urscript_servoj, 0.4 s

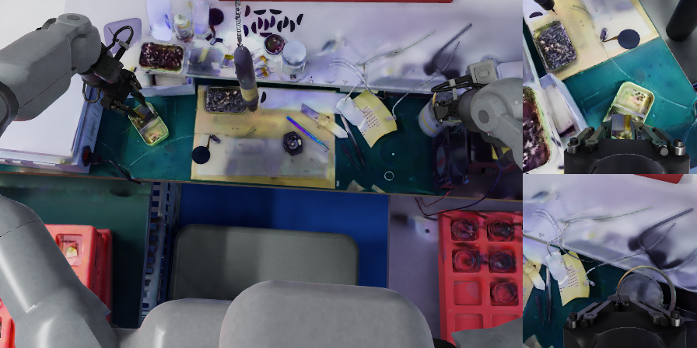R joints 51 26 -111 100 110 -39 14, 502 -330 148, 29 11 -95, 34 -94 0, 2. L joints -34 -52 118 -66 -34 -22 46, 482 306 56, -13 -28 -95, -91 42 0, 28. Camera 113 11 1328, 19 1 -98, 6 -100 0
servoj([0.8825, 0.4502, -1.9308, 1.7424, 1.9208, -0.6763, 0.2372]) # right
rq_move(249) # right
servoj([-0.6020, -0.9053, 2.0558, -1.1476, -0.5963, -0.3814, 0.7946]) # left
rq_move(176) # left

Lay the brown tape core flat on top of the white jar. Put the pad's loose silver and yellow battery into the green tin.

servoj([0.8293, 0.4681, -1.9421, 1.7236, 1.9021, -0.6194, 0.2271]) # right
rq_move(255) # right
servoj([-0.5472, -0.9268, 2.0579, -1.1015, -0.5955, -0.3994, 0.7637]) # left
rq_move(220) # left
